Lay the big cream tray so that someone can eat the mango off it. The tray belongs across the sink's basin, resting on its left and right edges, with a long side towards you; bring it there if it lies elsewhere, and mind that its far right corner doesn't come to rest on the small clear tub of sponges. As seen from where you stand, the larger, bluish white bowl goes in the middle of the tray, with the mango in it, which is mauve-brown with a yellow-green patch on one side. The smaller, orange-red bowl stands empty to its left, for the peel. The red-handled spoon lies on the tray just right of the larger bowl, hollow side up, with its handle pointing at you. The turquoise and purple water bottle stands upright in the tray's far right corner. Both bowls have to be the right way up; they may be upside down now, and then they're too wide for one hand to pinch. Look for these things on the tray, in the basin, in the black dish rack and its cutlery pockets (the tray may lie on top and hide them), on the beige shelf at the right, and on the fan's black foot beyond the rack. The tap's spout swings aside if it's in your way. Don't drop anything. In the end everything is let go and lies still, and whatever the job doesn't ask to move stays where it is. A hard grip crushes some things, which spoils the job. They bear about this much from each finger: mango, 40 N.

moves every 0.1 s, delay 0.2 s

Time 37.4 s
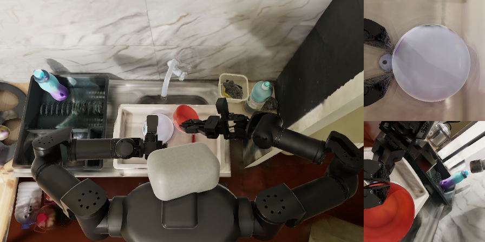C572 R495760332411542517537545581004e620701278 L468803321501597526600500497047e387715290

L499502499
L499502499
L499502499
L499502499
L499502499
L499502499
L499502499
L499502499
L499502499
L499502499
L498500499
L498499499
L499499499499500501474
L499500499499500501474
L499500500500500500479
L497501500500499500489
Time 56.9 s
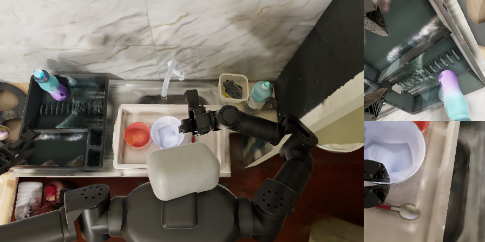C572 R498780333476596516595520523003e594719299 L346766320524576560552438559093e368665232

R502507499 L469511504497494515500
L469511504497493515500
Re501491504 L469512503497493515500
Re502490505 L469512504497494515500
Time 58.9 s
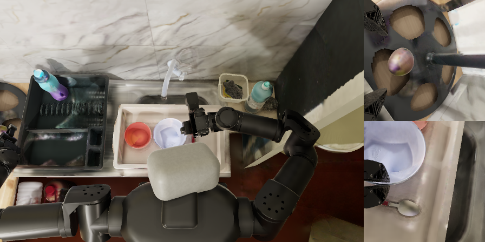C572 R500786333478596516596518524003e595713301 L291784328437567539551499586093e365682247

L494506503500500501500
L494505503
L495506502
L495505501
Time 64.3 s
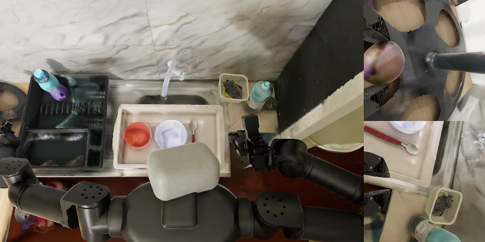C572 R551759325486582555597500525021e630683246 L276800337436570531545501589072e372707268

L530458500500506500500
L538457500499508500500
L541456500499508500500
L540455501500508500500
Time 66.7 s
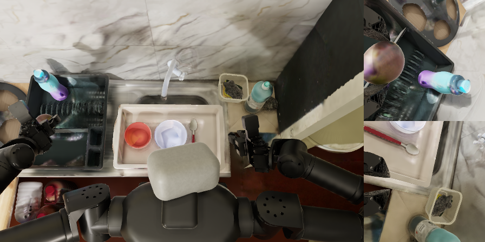C572 R551759325486582555597500525021e630683246 L359752335463578551585505553072e372656229

L533496501500506500500
L535496502500507499500
L536497502500507499500
L536497502500507500500
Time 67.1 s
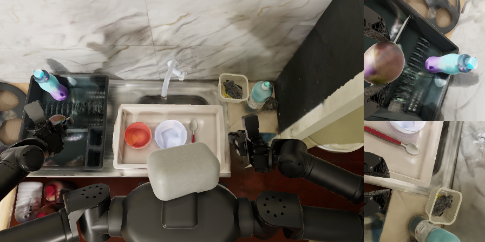C572 R551759325486582555597500525021e630683246 L373752334468579553589506545072e372656230

L536497502500507500500
L536497502500507499500e498501509
L536497501500507499500e498501510
L535497501500507499500
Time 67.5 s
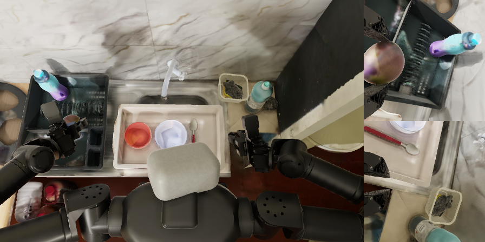C572 R551759325486582555597500525021e630683246 L387752334474580554593506536072e371658232

L536498501500507499500
L536498501500507499500
L538498501499507499500
L537498502499507499500
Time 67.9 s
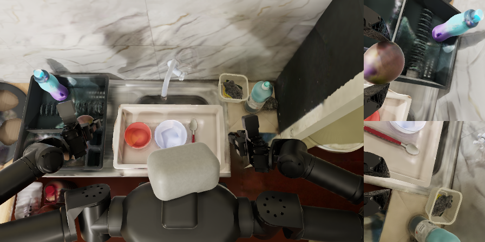C572 R551759325486582555597500525021e630683246 L401752334480581555596505527072e369660236

L537498503500507499500
L537499502500507499500
L538501501500507499500
L538502501500507498500
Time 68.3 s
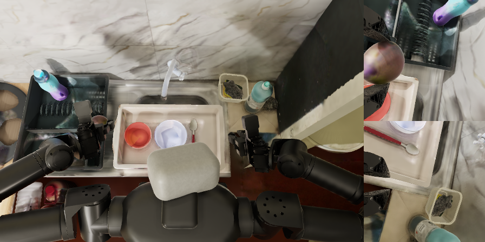C572 R551759325486582555597500525021e630683246 L415752333485583554598506518072e367668244

L538504501500507498500
L536504502500507499500
L537506501500507498500
L536508502500506498500
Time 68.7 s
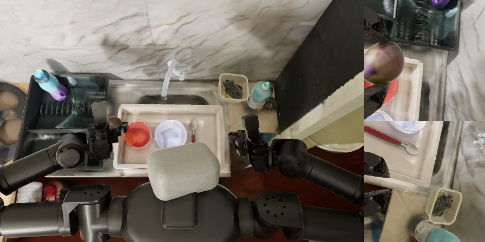C572 R551759325486582555597500525021e630683246 L430754333491584554600505508072e365682254

L535510502499506498500
L536512501499506498500
L534513502500505499500
L534514501499506499500
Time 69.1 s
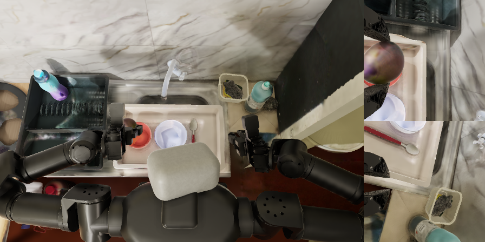C572 R551759325486582555597500525021e630683246 L444758332497585553600504498072e368699264

L533516500499506498500
L532516501499505498500
L530519500499505499500
L531519501499505499500
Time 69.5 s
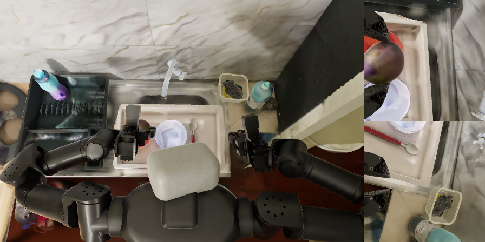C572 R551759325486582555597500525021e630683246 L457764332503585552599503490072e376713273

L530519500499505500500e519515518
L530519500499505499500e519511519
L530519500499505499500
L529519500499505500500
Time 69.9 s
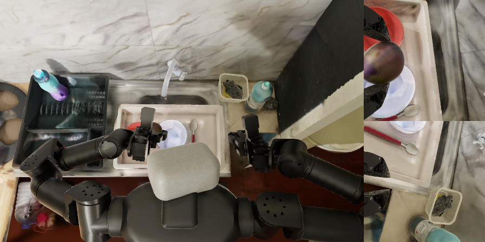C572 R551759325486582555597500525021e630683246 L469772332508586550598502482072e383722279

L519511501499503500500
L514511502500502500500e508500510
L513513504500502500500e507498510
L514515501500503500500
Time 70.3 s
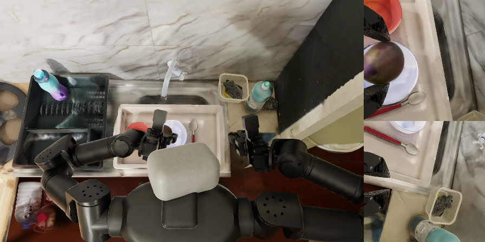C572 R551759325486582555597500525021e630683246 L479778331511587548597501476072e390727283

L509509502
L505509501
L503510502e500496504
L501510502e499494504
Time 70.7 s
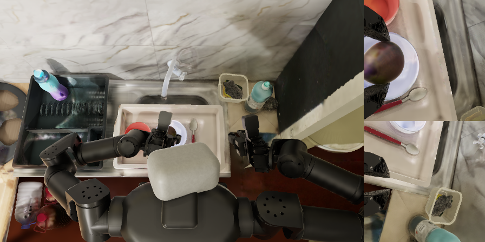C572 R551759325486582555597500525021e630683246 L483783331512587548596501474072e392727286

L500507504
L499507504
L500507504500500499500
L501507502
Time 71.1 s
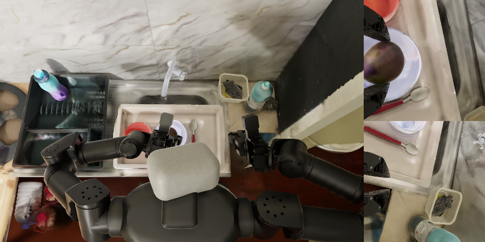C572 R551759325486582555597500525021e630683246 L484787331512587548596501473072e393727287

L499505503
L499503503
L499501503e500496504
L500500503e500495504
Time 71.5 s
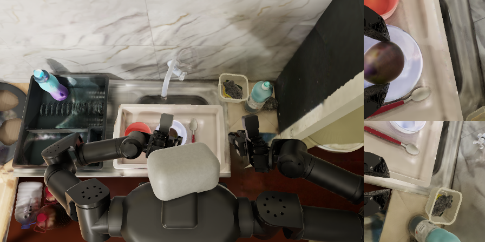C572 R551759325486582555597500525021e630683246 L484789331514587547596500473072e392727286

L499499504
L500499504
L500499503
hold
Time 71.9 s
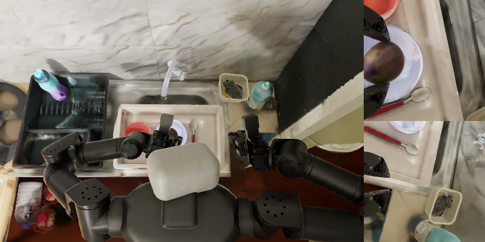C572 R551759325486582555597500525021e630683246 L484789331513587547596500473072e392726287

hold
hold
hold
hold
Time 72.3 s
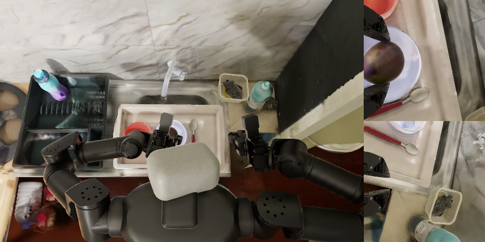C572 R551759325486582555597500525021e630683246 L484789332513587548596500473072e392726287

L500509500
L500517500
L500519498
L501515497
L501512498
L501512499
